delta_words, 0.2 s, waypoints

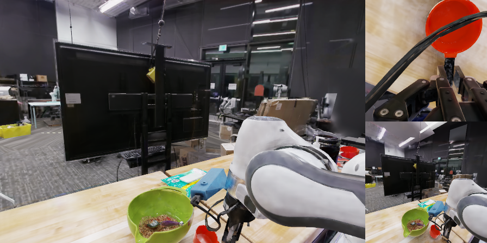R 128 393 380, -13 99 7, 50 1 87, 16. Camera 419, 1 18 98, 100 -3 0

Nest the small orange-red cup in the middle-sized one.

R right 2 up 34 tipright 1 close 16
